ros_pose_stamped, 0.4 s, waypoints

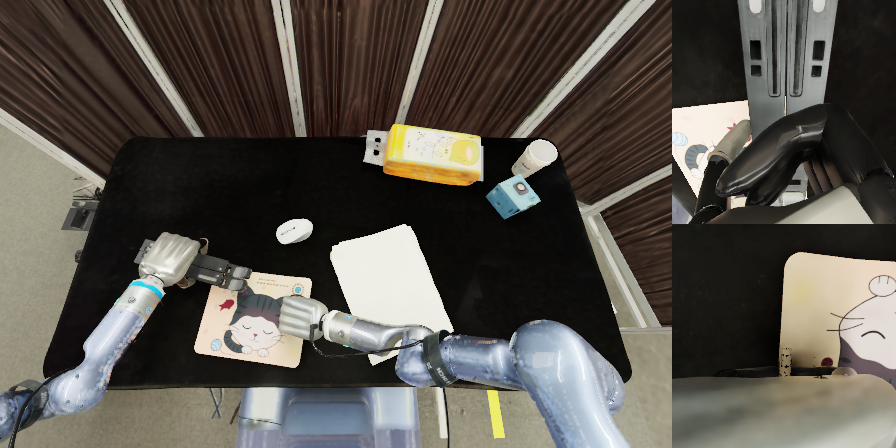R 300 63 19, -14 1 -99, 5 100 0, 7, tips -13 100 107, -32 109 137, -31 78 86, -48 80 77, -59 82 57. L 413 316 88, -3 -17 -98, 97 -22 1, 59, tips 9 89 124, 27 141 142, 27 84 83, 38 88 64, 54 84 55. Camera 266 -18 749, 37 1 -93, 2 -100 0
right_pose: {position: {x: 0.3003, y: 0.0632, z: 0.0190}, orientation: {x: -0.027, y: -0.997, z: -0.001, w: 0.070}}
right_gripper: {position: 0.0069}
right_thumb: {thumb_x: -0.0128, thumb_y: 0.0998, thumb_z: 0.1068}
right_index: {index_x: -0.0315, index_y: 0.1089, index_z: 0.1368}
right_middle: {middle_x: -0.0308, middle_y: 0.0776, middle_z: 0.0861}
right_ring: {ring_x: -0.0476, ring_y: 0.0795, ring_z: 0.0773}
right_little: {little_x: -0.0586, little_y: 0.0824, little_z: 0.0575}
left_pose: {position: {x: 0.4135, y: 0.3159, z: 0.0884}, orientation: {x: 0.779, y: 0.620, z: -0.067, w: 0.058}}
left_gripper: {position: 0.0588}
left_thumb: {thumb_x: 0.0093, thumb_y: 0.0886, thumb_z: 0.1242}
left_index: {index_x: 0.0275, index_y: 0.1406, index_z: 0.1420}
left_middle: {middle_x: 0.0271, middle_y: 0.0838, middle_z: 0.0826}
left_ring: {ring_x: 0.0379, ring_y: 0.0881, ring_z: 0.0638}
left_little: {little_x: 0.0544, little_y: 0.0836, little_z: 0.0555}

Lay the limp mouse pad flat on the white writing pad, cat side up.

right_pose: {position: {x: 0.3107, y: 0.0372, z: 0.1233}, orientation: {x: -0.032, y: -0.997, z: -0.005, w: 0.070}}
right_gripper: {position: 0.0000}
right_thumb: {thumb_x: -0.0128, thumb_y: 0.0998, thumb_z: 0.1070}
left_pose: {position: {x: 0.4136, y: 0.3157, z: 0.0885}, orientation: {x: 0.780, y: 0.620, z: -0.067, w: 0.058}}
left_gripper: {position: 0.0418}
left_thumb: {thumb_x: 0.0093, thumb_y: 0.0885, thumb_z: 0.1243}
left_index: {index_x: 0.0275, index_y: 0.1405, index_z: 0.1420}
